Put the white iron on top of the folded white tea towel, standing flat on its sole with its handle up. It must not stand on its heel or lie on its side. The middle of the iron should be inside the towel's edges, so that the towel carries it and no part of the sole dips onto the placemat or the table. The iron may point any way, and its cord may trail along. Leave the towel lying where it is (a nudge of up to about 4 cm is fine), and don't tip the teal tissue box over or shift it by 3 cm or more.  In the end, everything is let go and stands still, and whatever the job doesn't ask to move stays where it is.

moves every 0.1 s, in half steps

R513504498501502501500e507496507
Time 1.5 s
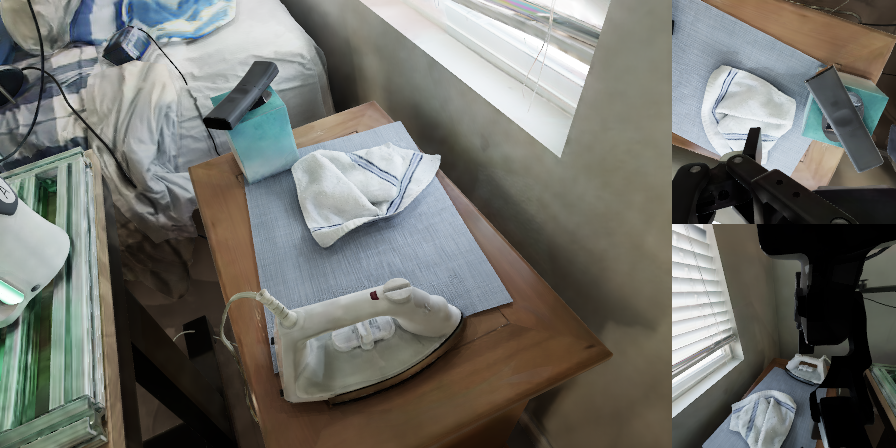C548 R436546395511599489436516575087e354437320

R548516487503506506500e528488526
R600534465509514511500e562476551
R663558427515522514500e603468574
R712584377518528516500e652464586
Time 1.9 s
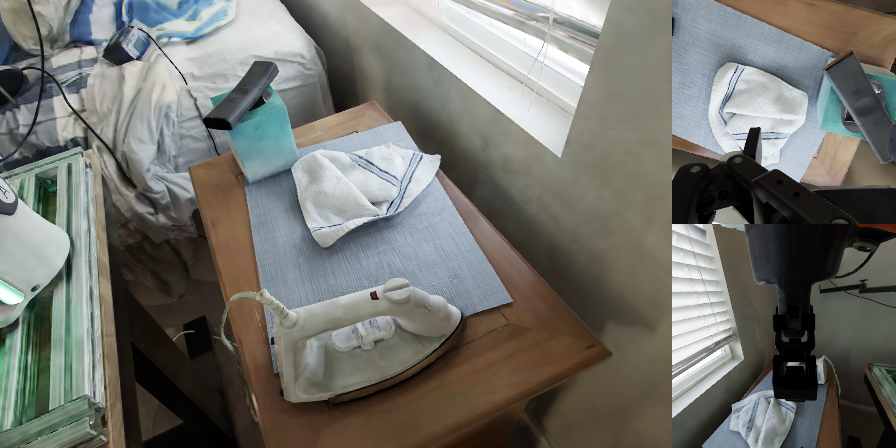C548 R448550389507600493441510580087e360435325

R667572398512522514500e633472568
R678590357510526512500e664480559
R678606310510530509500e686494538
R638584344507524504500e645500522
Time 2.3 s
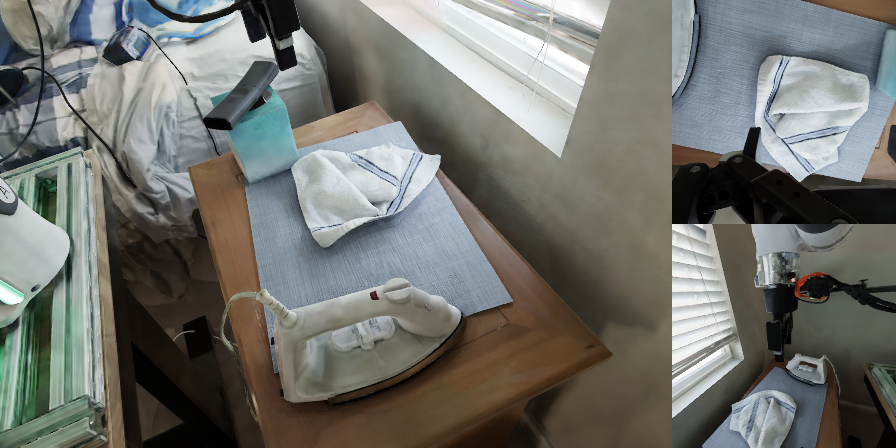C548 R473563366501600500454501589087e379432332

R630602288504528504500e661512502
R606614255501530501500e663524482
R576586309499522501500e624522481
R555592287496522502500e622530471
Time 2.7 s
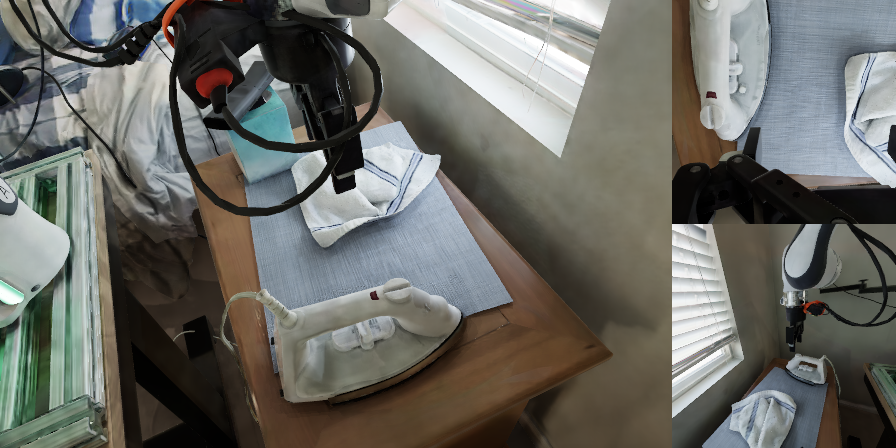C548 R486577333500600502469498595087e399434330

R535582309494518500500e605532466
R523566342494514500500e582528467
R516544397497506500500e556520475
R515522454
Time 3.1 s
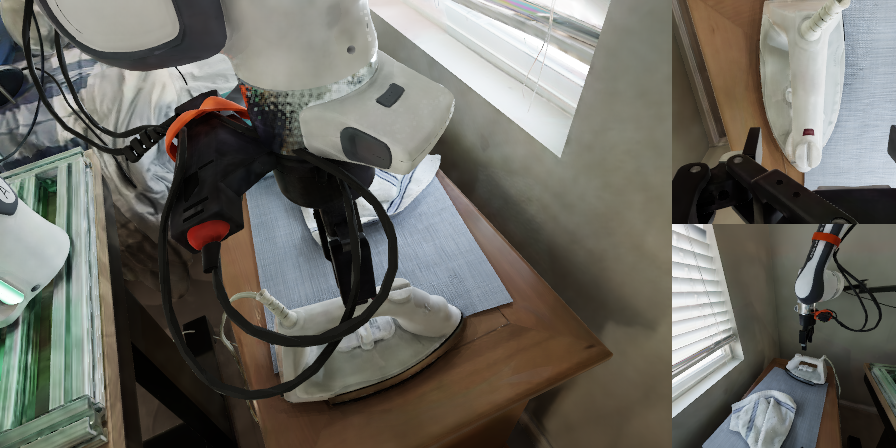C548 R487587310499600500477499597087e410437326

R518506492
R517498502
R513496501
R508496497
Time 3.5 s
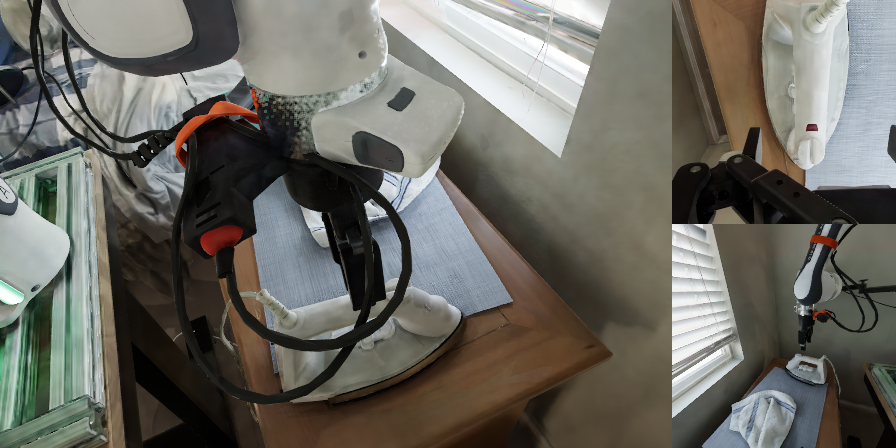C548 R489587311499600500476500597087e411438326

R504500496
R501500496
R500502494
hold
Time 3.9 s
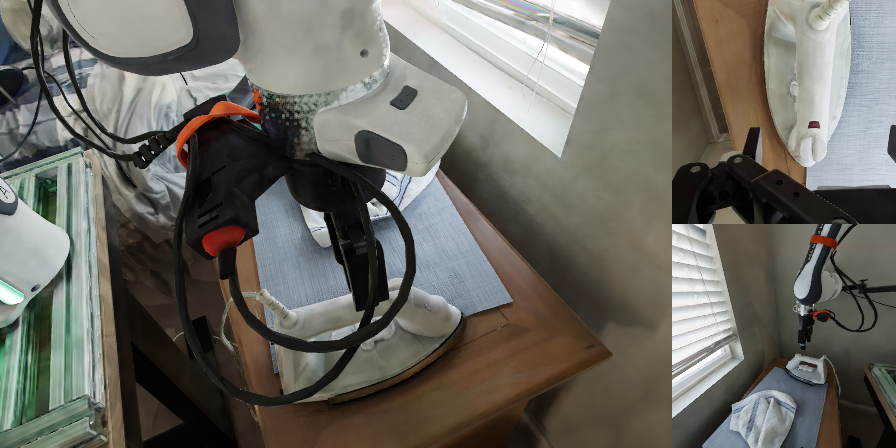C548 R489587310500600500476500597087e411438326

hold
hold
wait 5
R502528504
R503556506
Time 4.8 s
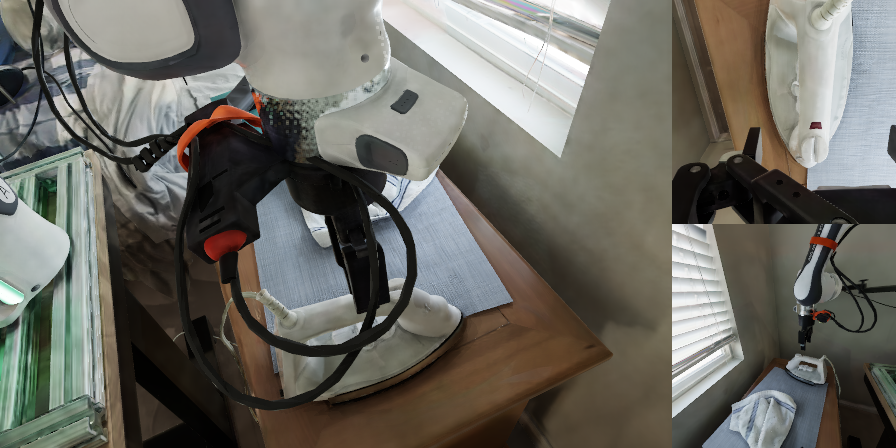C548 R490588310500600500475500597087e413439326

R502584507
R500602506
R502600504
R504584501
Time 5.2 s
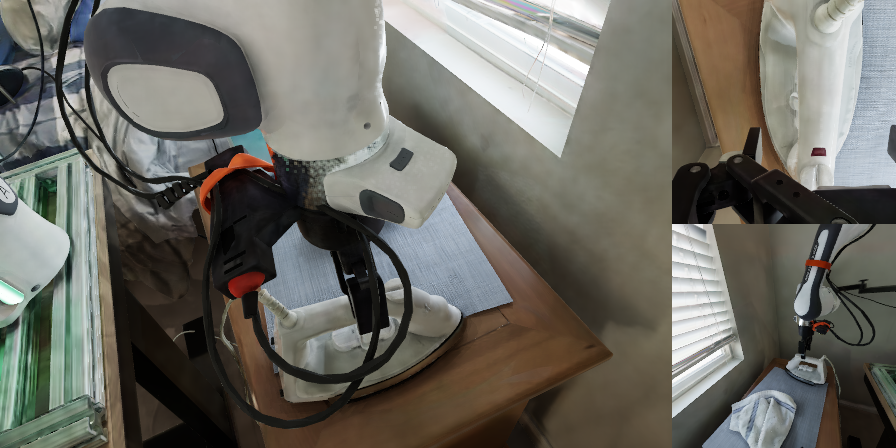C548 R489601311500600499475500597087e423444325

R506570500
R507548498
R506532500
R506516500500502500460
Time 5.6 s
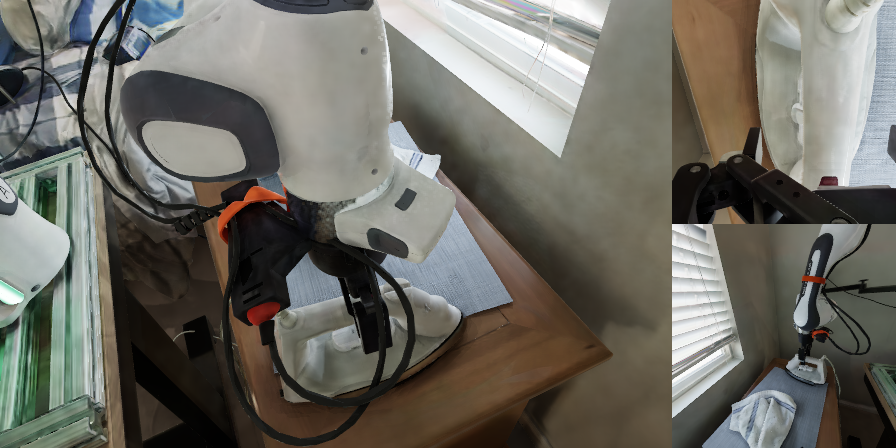C548 R489609311499600499475500597086e430449324

R504504501500502500460
R504500501501502499460
R501498501501502499460
R500498503500502500460
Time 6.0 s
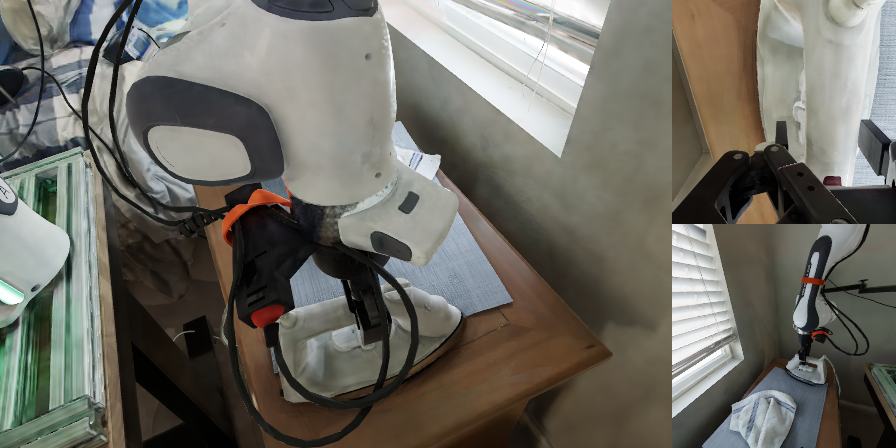C548 R490609311500600500475500597048e431449324

R499498501500502500460
R499498501500500500460
R499498501500500500466
R499498501500500500466
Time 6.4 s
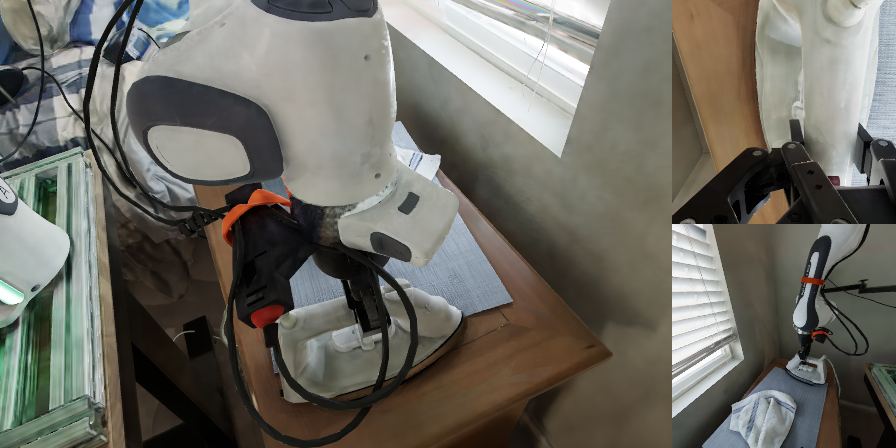C548 R490609311500600500476500597035e431449324

R499498501500500500466
hold
hold
hold
hold
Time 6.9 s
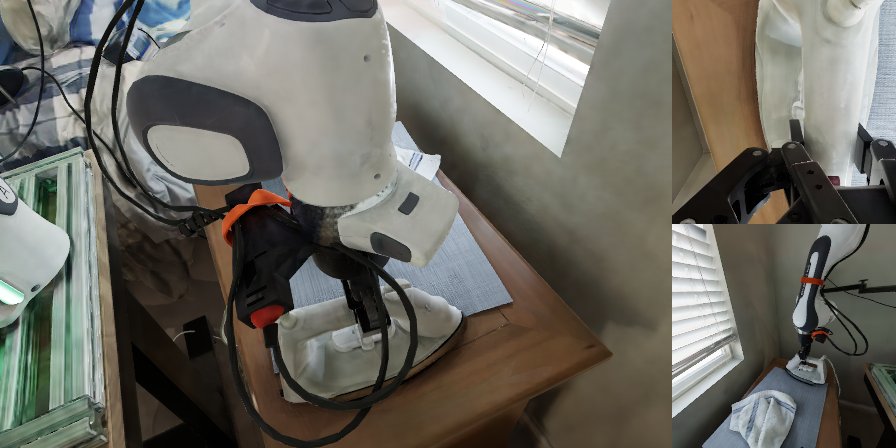C548 R490609311500600500476500597035e431449324

R499486501
R499474501
R497450506
R498426509
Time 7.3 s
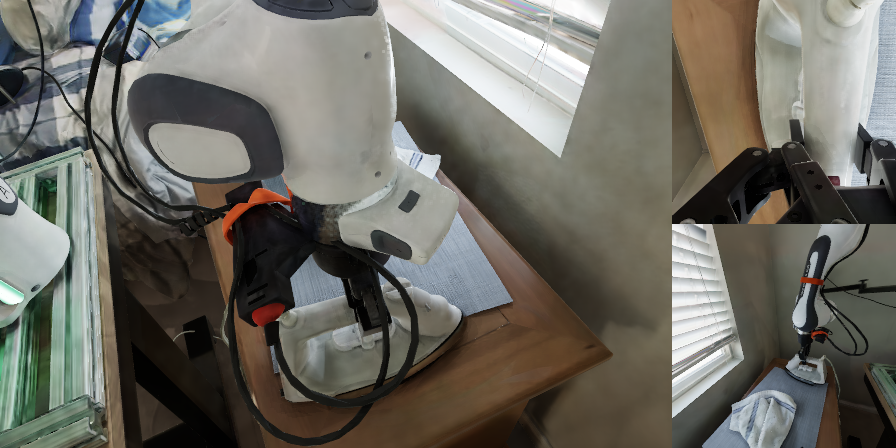C548 R490609311500600500475500597035e430449325

R497408521
R496394531
R494408527
R491428516
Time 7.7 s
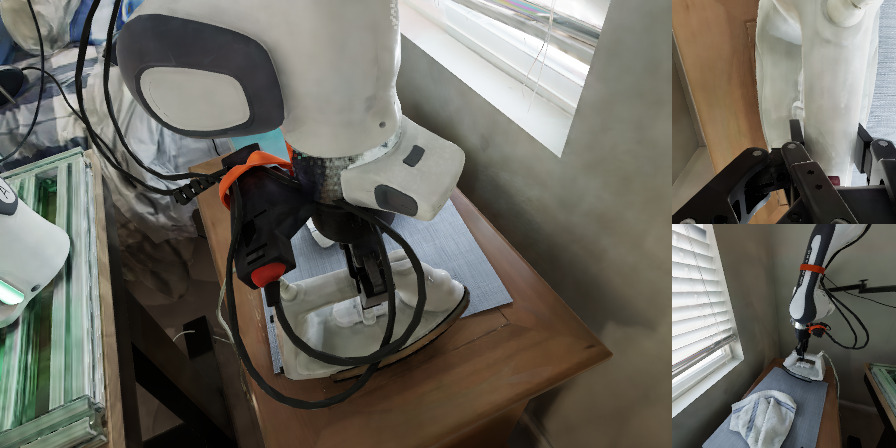C548 R491601315500600500474500596035e425445327

R489448503
R488462495
R491468492
R494468492
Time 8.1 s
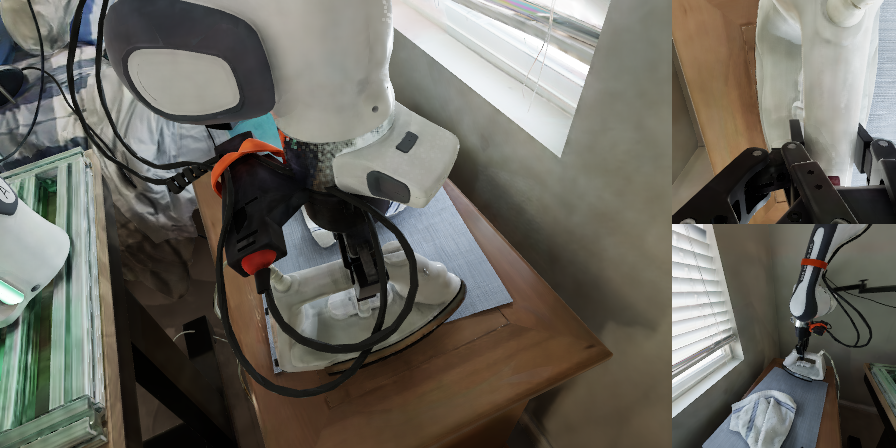C548 R490599316499600500475499597035e422443327

R497468494
R498472496
R499480499
R500492500
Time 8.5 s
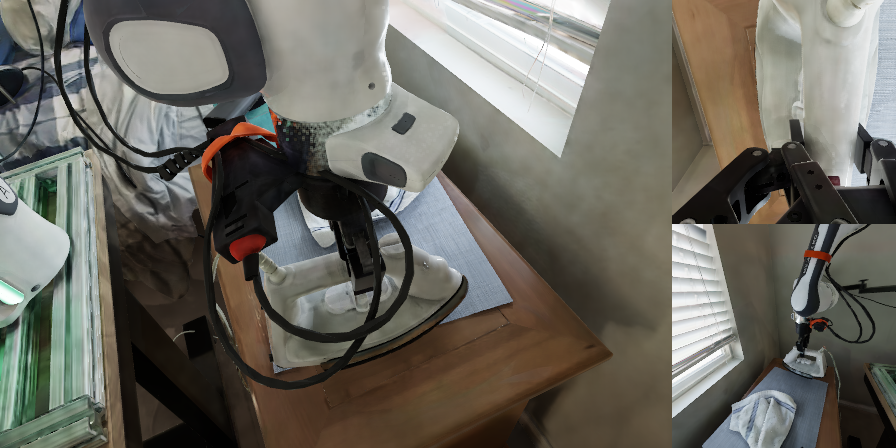C548 R490595315500600500476500597035e418441327

hold
R501506499
R501508499
R504508498
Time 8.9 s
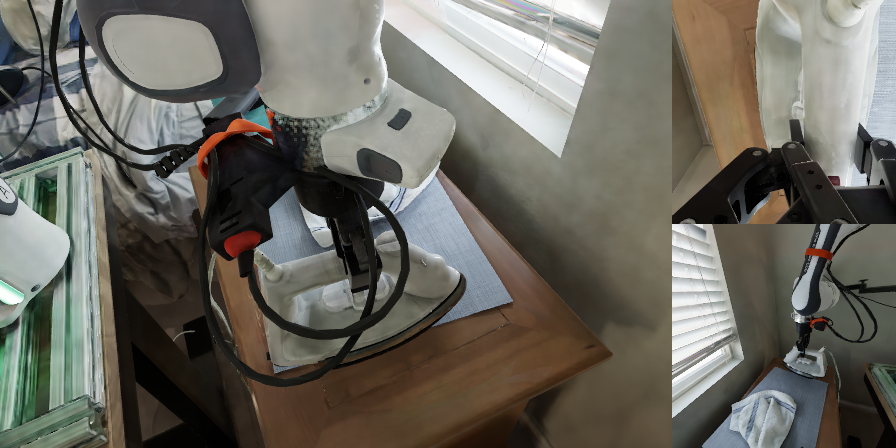C548 R489594316500600500476500597035e417441327

R504508498
R504508498
R504506498
R506506497
R507504498
R507502498
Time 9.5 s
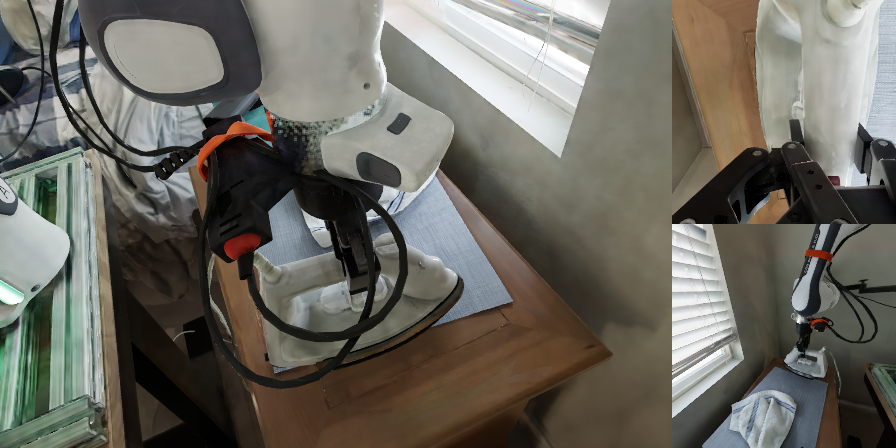C548 R489595315499600500476500597035e418441327

R510502498
R507500498
R506500500
hold
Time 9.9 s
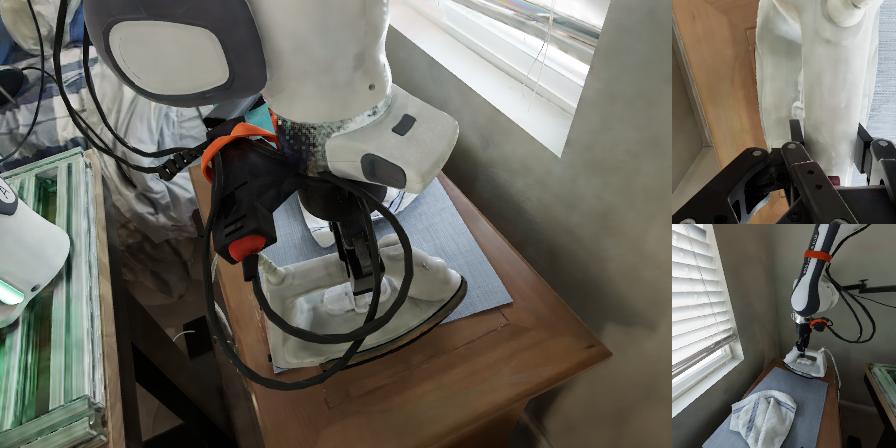C548 R490595315499600500476500597035e418441327

hold
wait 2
R501490523
R499480543
R499472569
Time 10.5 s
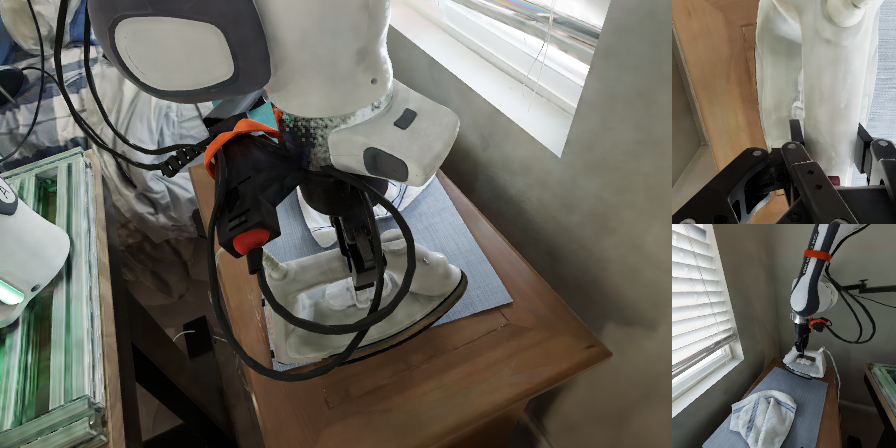C548 R490595318500600500475500597035e418441328

R497464589
R493458599
R487458605
R480462604
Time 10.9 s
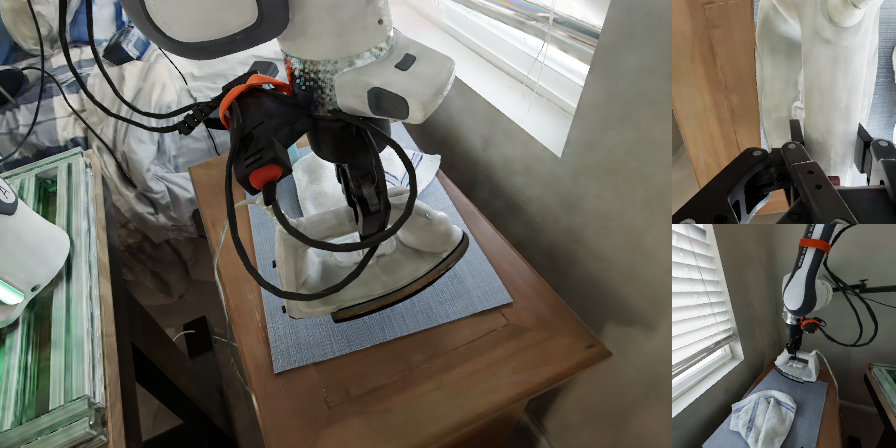C548 R492592331501600500474500597035e416440331

R477464599
R476470597
R474472596
R477474593
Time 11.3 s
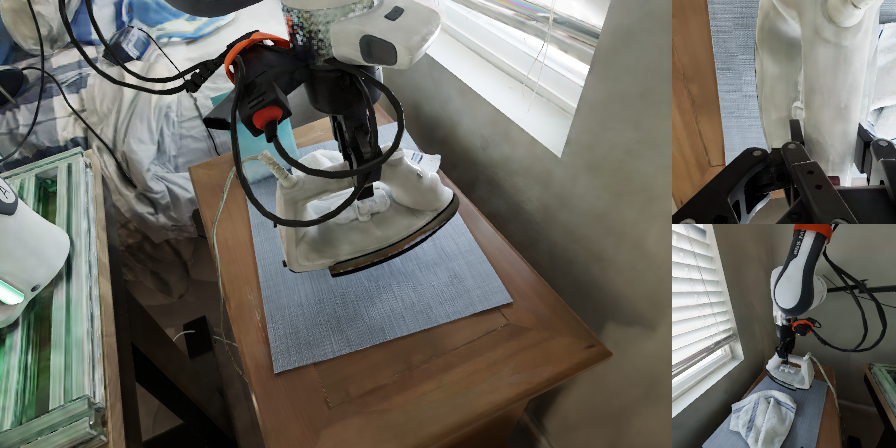C548 R492590346502600500474500597035e414439335

R480476596
R484478597
R485480595
R487488597
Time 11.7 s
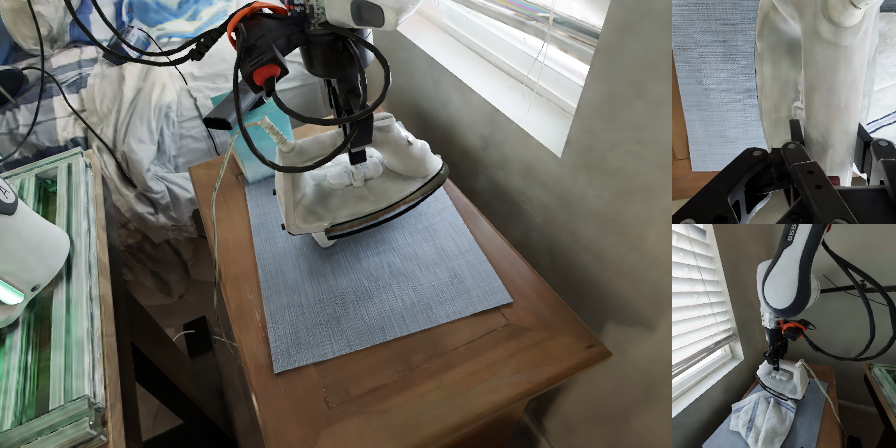C548 R490588360502600501474500597035e413439338

R488496598
R490502597497502506490
R491526590497502506490
R493544581497504506490
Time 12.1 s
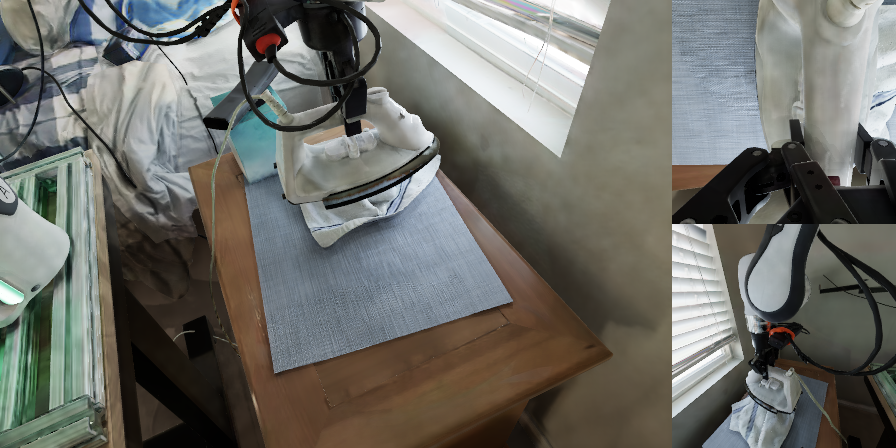C548 R489588374502600501474500597035e415440342

R496556570496504504490
R498548550
R501550534
R504548520
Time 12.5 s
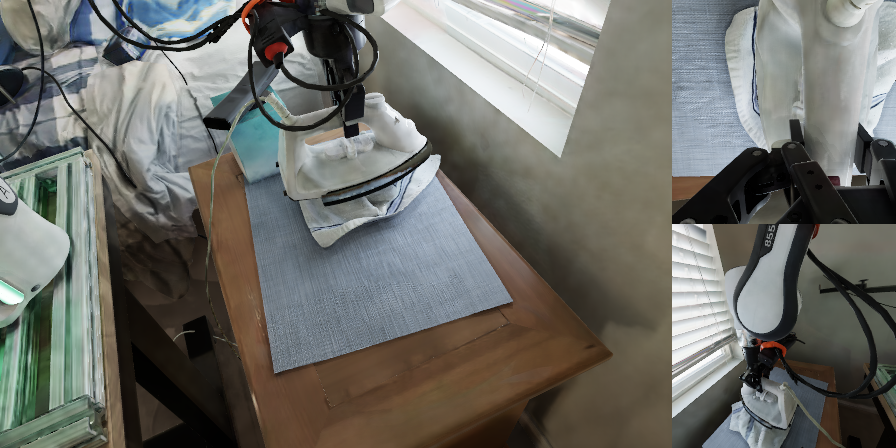C548 R488595381500600500475500597035e421444346

R503544511
R503540508
R502534507
R502528507
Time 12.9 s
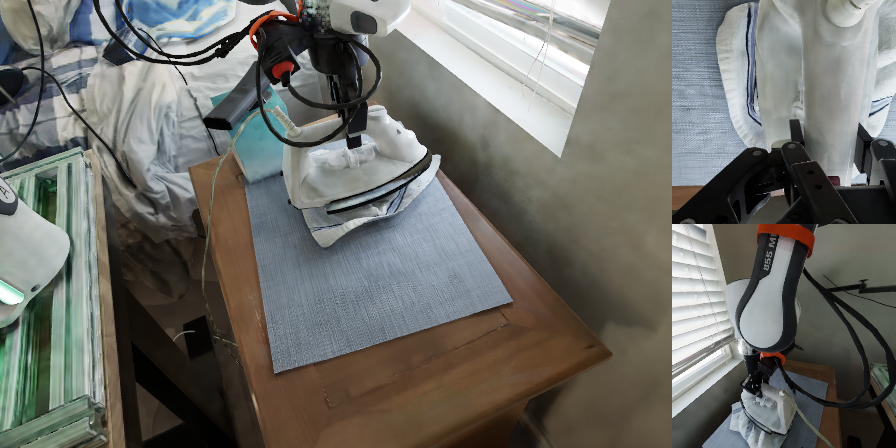C548 R489601382500600500475500597035e425447347

R500524506
R499522504
R499522504
R497522503
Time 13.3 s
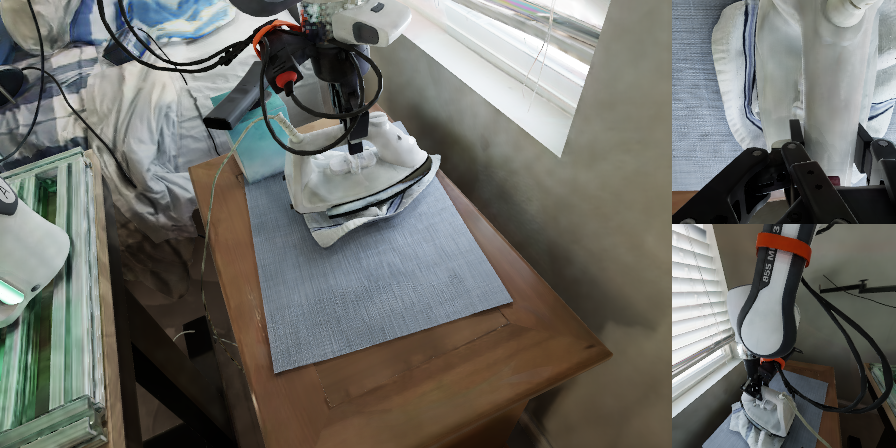C548 R489604382500600500475500597035e427449348

R497516503
R497512503
R497508503
R497508503
R497508503
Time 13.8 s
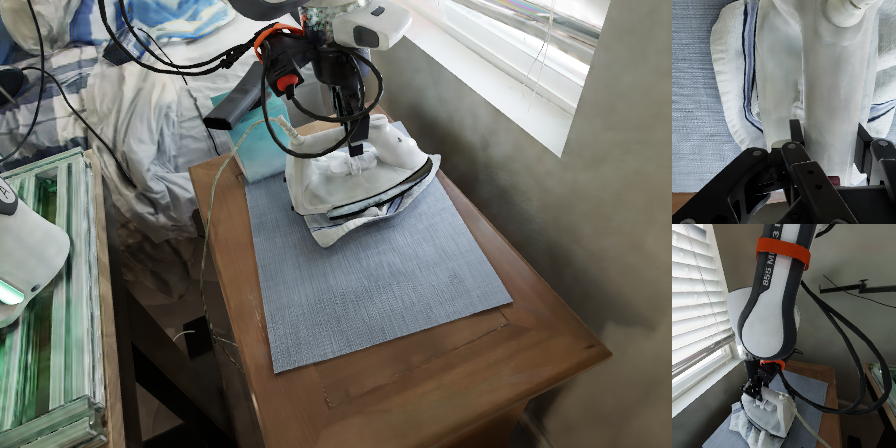C548 R489605382500600500475500597035e428449349

R497508503
R497508503
R497506503
R497506500
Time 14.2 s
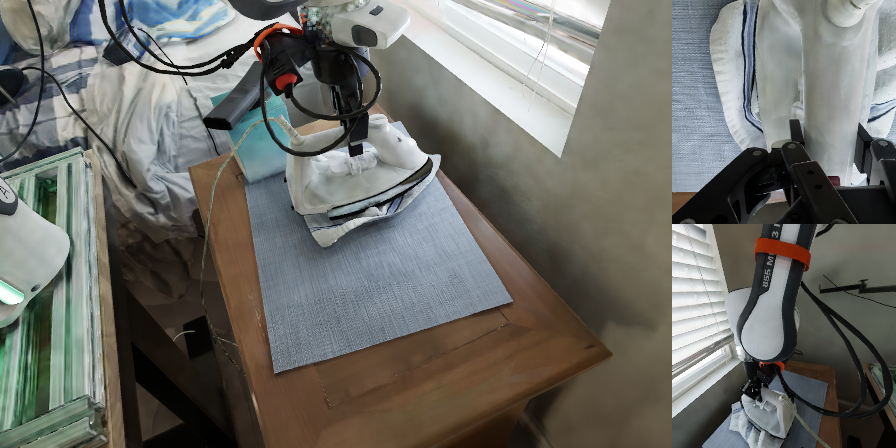C548 R489605382500600499476501597035e427450350

R497506500
R497506500
R497504500
R497504500
R497504500
R497504500
R497504500
R497504500
R497504500
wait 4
R497502500501500501540
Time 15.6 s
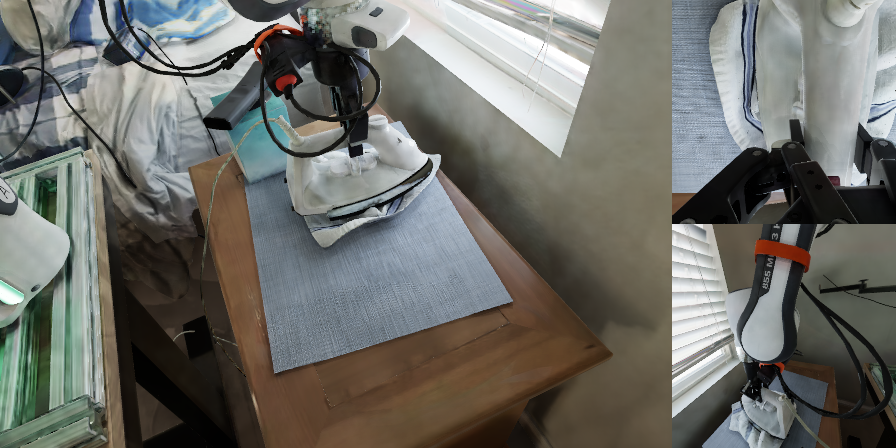C548 R489605382500600499476501597035e428450350

R497502500501500501540
R497500500501500501540
R500496500501500501540
R503482497500500500533
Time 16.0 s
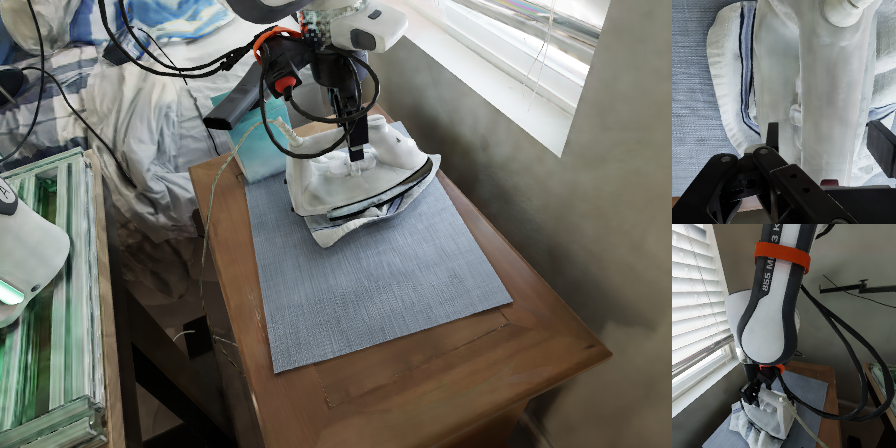C548 R488606383500600499475501597069e428450350

R503470497500500500524
R501442496500500500514
R498414493
R494374492
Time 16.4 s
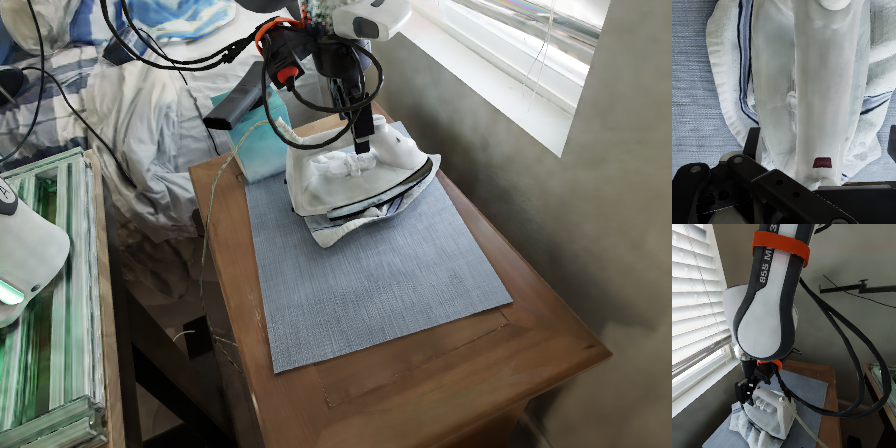C548 R490602384501600500475501597087e425448349

R490344488
R484352485
R480372484
R474418481
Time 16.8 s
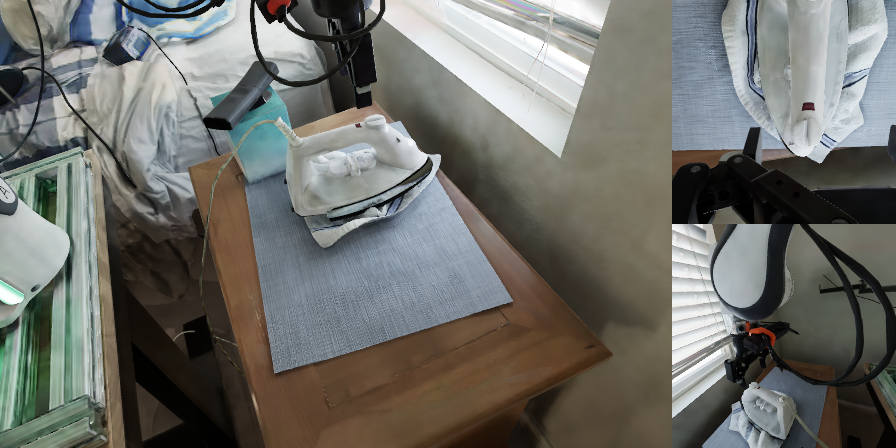C548 R492583385502600499477501597087e415441345

R471456481500498506500
R472480480500498506500
R474490481500498506500
R477490484500498506500
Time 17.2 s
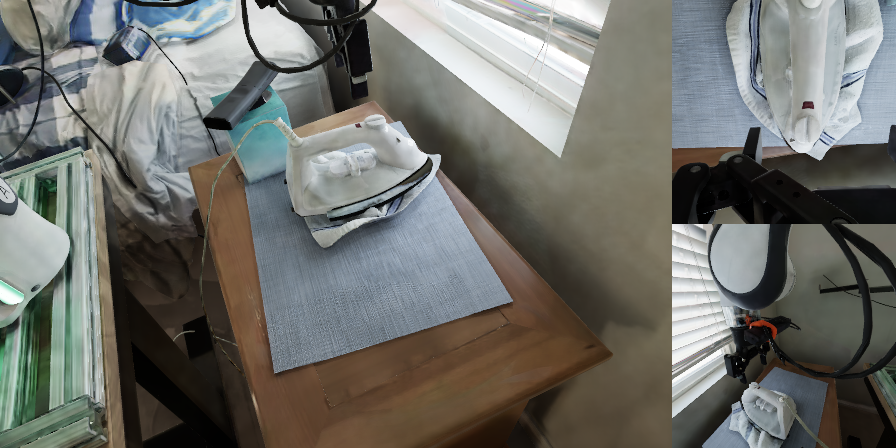C548 R491581384502600499477501597087e412439344

R478488485500498506500
R482486487
R487486491
R491488495
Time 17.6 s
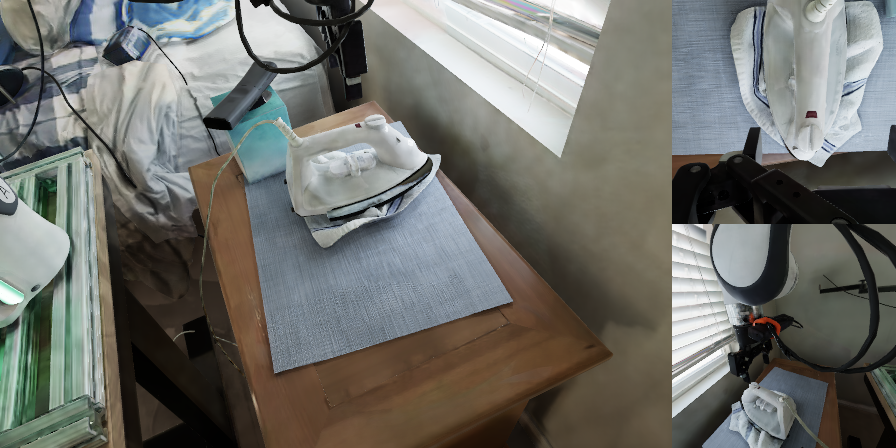C548 R489580382500600500476500597087e410438343

R496494499
hold
hold
R504504501
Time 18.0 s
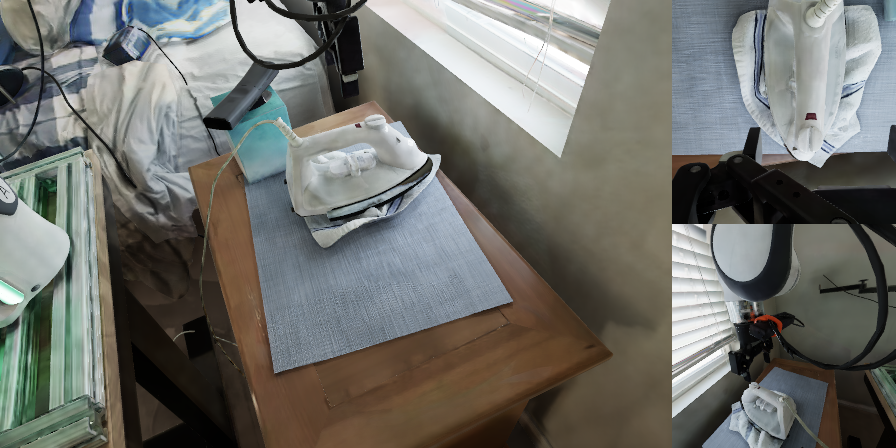C548 R488579382500600499476500597087e409438342

R504504501
R504504501
R504504501
R504504501
R504504501
R504504501
R504504501
R504504501
R504502501
R506502503
R506500503
